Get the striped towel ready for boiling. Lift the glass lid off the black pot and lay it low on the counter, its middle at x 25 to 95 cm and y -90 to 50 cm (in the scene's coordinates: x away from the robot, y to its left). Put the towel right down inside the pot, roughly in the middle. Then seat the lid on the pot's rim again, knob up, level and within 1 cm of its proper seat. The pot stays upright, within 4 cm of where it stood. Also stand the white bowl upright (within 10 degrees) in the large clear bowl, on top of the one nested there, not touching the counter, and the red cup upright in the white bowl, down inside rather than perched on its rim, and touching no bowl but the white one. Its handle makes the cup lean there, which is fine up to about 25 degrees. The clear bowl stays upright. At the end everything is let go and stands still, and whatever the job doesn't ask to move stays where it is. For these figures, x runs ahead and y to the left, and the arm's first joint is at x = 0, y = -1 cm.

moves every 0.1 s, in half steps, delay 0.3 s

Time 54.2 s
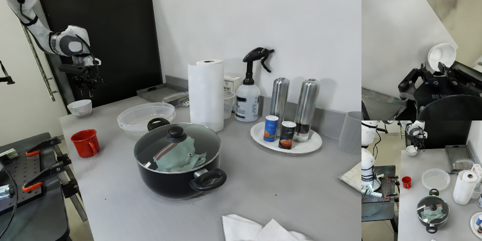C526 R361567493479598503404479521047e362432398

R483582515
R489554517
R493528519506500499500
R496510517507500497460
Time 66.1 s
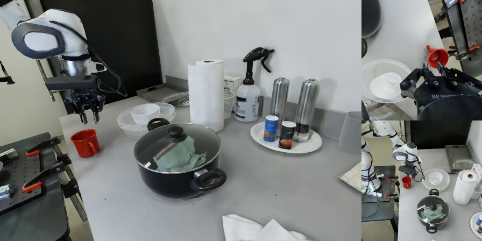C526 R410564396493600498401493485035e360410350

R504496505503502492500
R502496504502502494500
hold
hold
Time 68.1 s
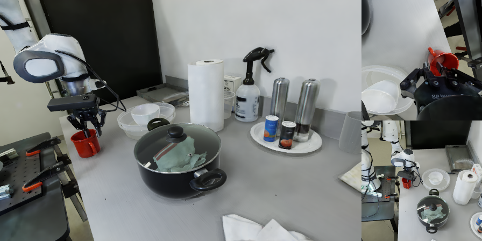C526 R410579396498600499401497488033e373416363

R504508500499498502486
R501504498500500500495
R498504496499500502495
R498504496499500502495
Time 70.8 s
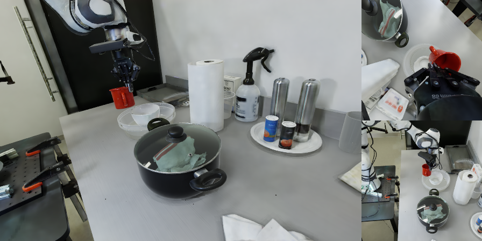C526 R452546430503598482405508530004e377419369

R536514514488510492495
R519494500490508494495
R512476493493508493495
R508466491493508493495
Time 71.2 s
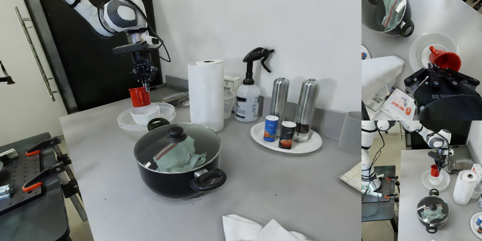C526 R461554437502598478406509534004e385427378

R506464490493508493495
R505466489493508493495
R502470489493506493495
R498476492494502494495
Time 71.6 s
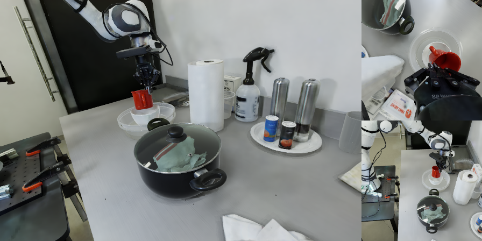C526 R462554437502597478407510535004e386429380

R495484492
R494492494
R496500495
R497504493
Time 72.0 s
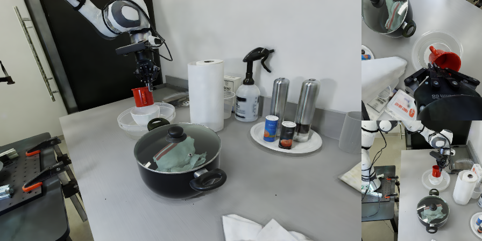C526 R462550437504597474408514536004e385428380

R496506495
R495504497
hold
hold
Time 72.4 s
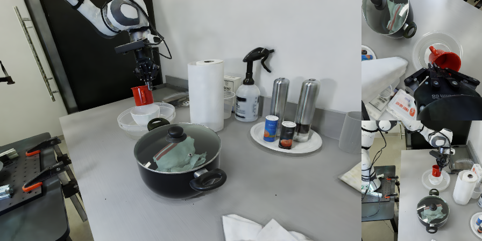C526 R462550436504596474408514536004e384428380

hold
R502500504
R502500504
R502502504
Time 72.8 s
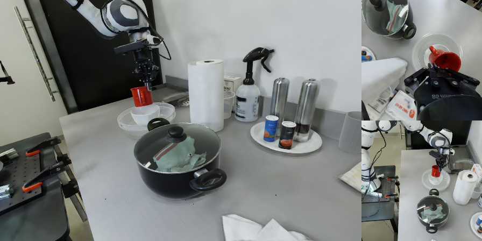C526 R462550435504596474408514536004e384427379

R502502504
hold
hold
hold
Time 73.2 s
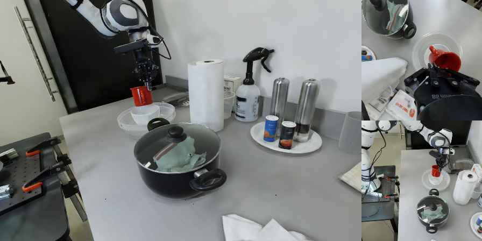C526 R462550436504596474408514536004e384427379

hold
R500520500
R500540500
R500570500
R502596501
R504598500
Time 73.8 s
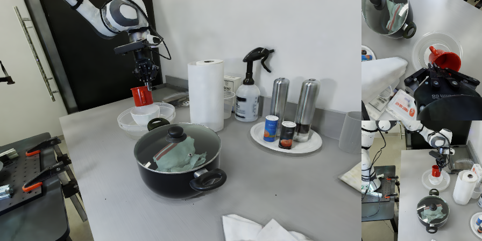C526 R461552436505597475408514536004e385428380

R508588503
R511570502
R513552501
R515532503
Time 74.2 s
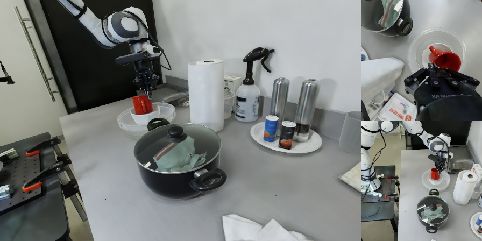C526 R460564436504597475407513534004e387431383

R515520503
R514514504
R514512504
R514512504498506499517
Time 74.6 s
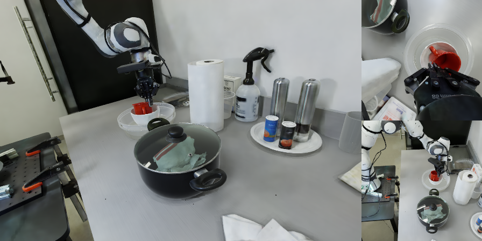C526 R460568436504597475407513534004e388434385

R514512504498506499517
R512512503500504500517
R511510502500502500508
R507508500
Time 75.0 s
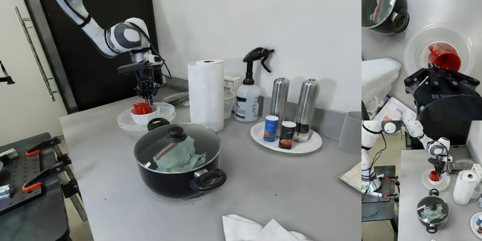C526 R460569436504597475407513535014e389434385

R503504499
hold
hold
R497496501
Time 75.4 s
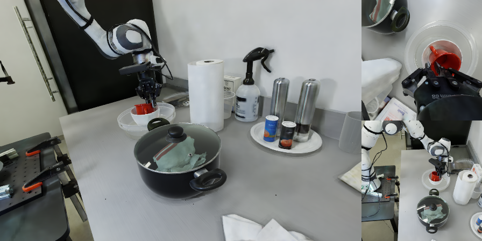C526 R462570436504597475408514536022e390435386

R496496500
R496498500
R496498500
R496498500
R496498500
R496498500
R495478504
R495458508
R485418509500500500511
R471384505499500502511
R449366486499500502540
R432364466499500502539
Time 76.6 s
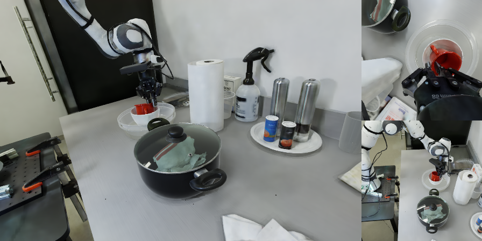C526 R463567437505597475408514536024e388433384

R428390454501500503540
R431416449500500504540
R446452458498500503537
R462478471498500503528
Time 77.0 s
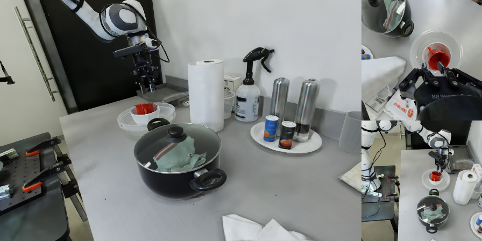C526 R458549436505597475408515536052e382426379

R473494483499500502519
R480500490499500502510
R484500492
R487498494
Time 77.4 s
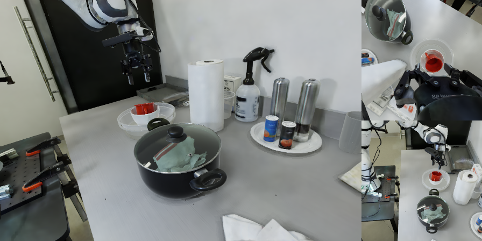C526 R453543432504597475408514537088e377421373

R489496495
R492496497
R495496497
R498498499
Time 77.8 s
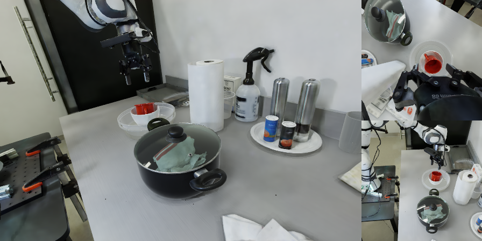C526 R452543431504597475408513536089e377420372

hold
hold
hold
hold
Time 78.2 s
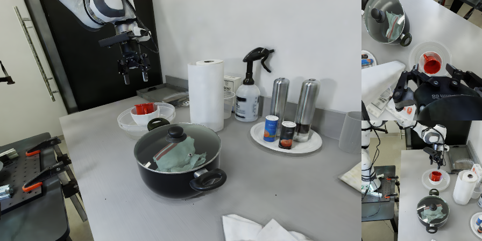C526 R451543431504597475408513537089e376420372

hold
hold
hold
hold
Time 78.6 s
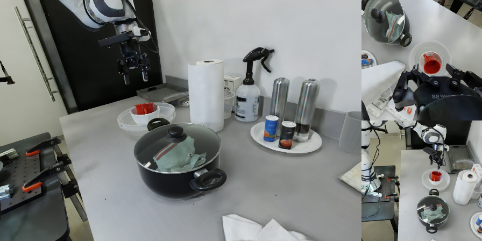C526 R451543431504597475408513537089e376420372

hold
hold
hold
hold
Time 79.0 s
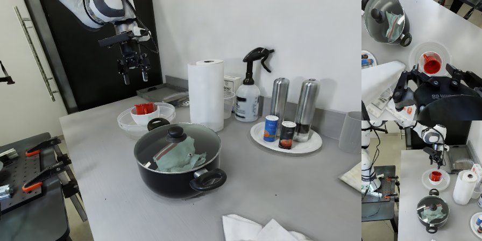C526 R451543431504597475408513537089e376420372

hold
hold
hold
hold
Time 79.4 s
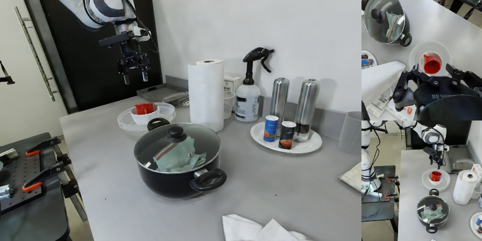C526 R451543431504597475408513537089e376420372

done
